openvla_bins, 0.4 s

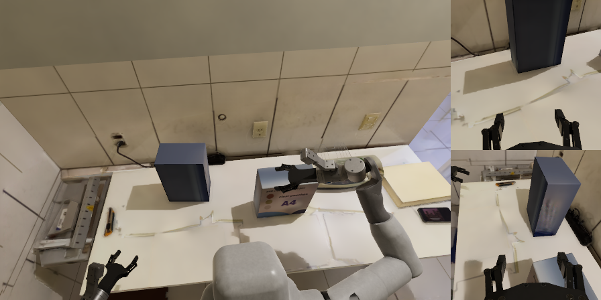R 196 106 869, -88 15 45, 14 -83 54, 72. L -382 412 906, 29 -52 80, 96 17 -23, 72. Camera 1129, -3 -66 -75

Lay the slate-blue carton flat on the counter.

86 79 210 155 125 130 255 128 128 128 128 128 128 255
